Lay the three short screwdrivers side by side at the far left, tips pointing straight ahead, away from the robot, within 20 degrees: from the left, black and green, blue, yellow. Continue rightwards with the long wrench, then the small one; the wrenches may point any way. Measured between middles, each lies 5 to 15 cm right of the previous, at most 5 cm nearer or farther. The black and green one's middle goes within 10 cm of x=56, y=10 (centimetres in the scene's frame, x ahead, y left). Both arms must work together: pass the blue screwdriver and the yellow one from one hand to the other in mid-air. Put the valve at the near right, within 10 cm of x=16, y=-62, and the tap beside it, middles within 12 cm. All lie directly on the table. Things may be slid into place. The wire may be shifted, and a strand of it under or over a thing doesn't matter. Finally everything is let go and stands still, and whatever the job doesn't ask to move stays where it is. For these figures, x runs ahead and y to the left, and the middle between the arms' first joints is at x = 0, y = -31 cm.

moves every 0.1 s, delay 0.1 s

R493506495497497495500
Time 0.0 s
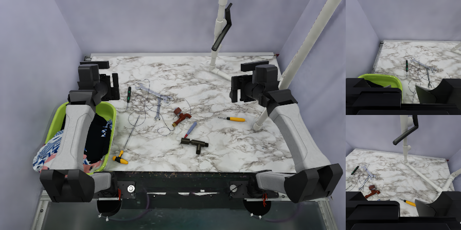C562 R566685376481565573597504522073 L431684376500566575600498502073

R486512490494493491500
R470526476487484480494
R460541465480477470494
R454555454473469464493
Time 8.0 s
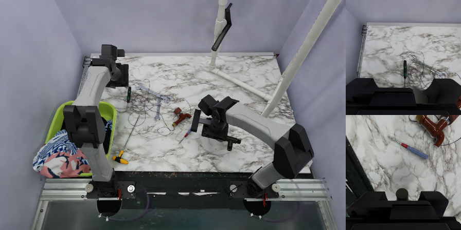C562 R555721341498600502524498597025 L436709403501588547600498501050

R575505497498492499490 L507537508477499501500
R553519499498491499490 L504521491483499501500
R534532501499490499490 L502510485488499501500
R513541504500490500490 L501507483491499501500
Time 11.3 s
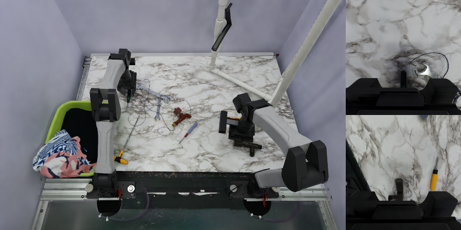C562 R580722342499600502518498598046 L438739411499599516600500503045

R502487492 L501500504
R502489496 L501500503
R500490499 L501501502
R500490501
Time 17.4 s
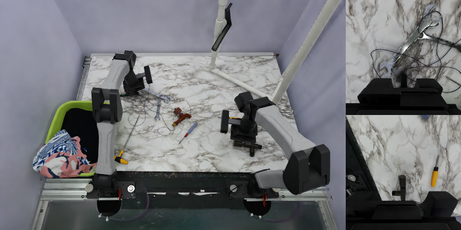C562 R580718340500600500518500598046 L441737410517599504520501402026

L501498500
L501495502
L501495502
L500495501
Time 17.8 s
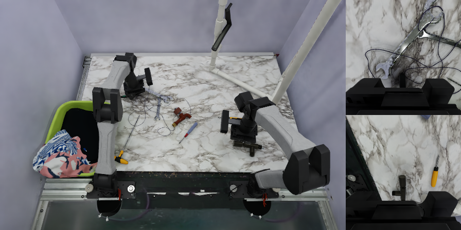C562 R580718340500600500518500598046 L441739410516599503520500402039

L500495500
L500495500
L500495500
L500495500
L500495500
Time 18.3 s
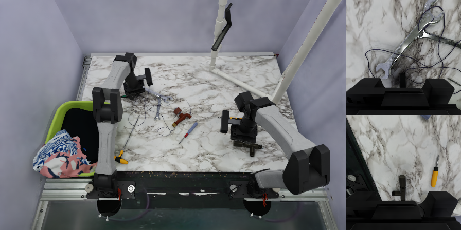C562 R580718340500600500518500598046 L441739410516599503520500402039

L500495500
L500495501
L500497500
hold
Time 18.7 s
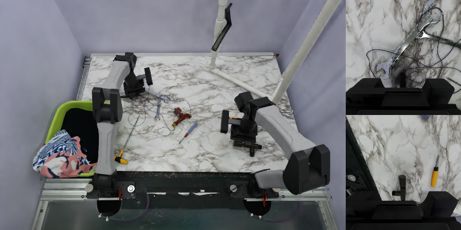C562 R580718340500600500518500598046 L441738410517599504520501402039

hold
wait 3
L500493501501500500500
L500486502503500500500
L500469504507498499500
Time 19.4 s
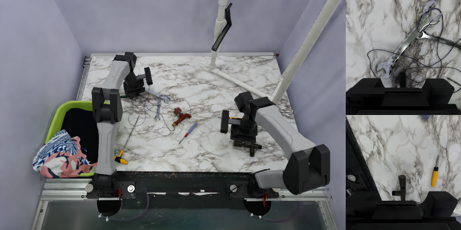C562 R580718340500600500518500598046 L441738410517598504520501402039

L501455507511497499500
L501455506509484499500
L501464504506472499500
L502483501500455497500
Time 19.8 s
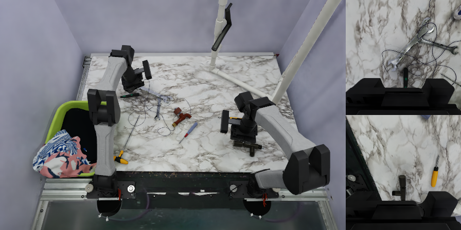C562 R580718340500600500518500598046 L442724412518597515526510404039

L501497497496442496500
L500504495495433495500
L500510495494429494500
L500514496495427493500
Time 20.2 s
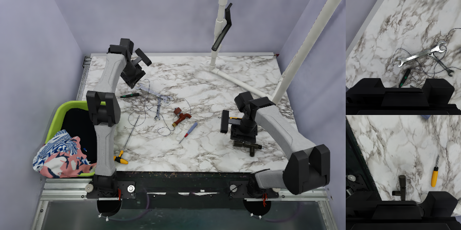C562 R580718340500600500518500598046 L443718411513596524569508428039

L500515499497426492500
L499514501498425491500
L498514501499425491500
L498509501500425492500
